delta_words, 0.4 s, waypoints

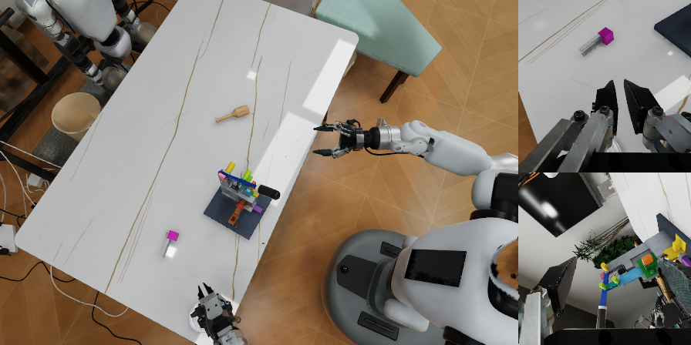R 174 942 415, -100 5 -2, 5 85 -52, 85. L -160 973 -20, -47 62 63, 86 18 47, 15. Camera 1100, 0 95 31, 100 0 0

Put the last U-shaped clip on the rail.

R right 0 tipaway 0 open 1 L right 5 down 10 near 103 tipnear 20 cw 14 tipright 11 close 1
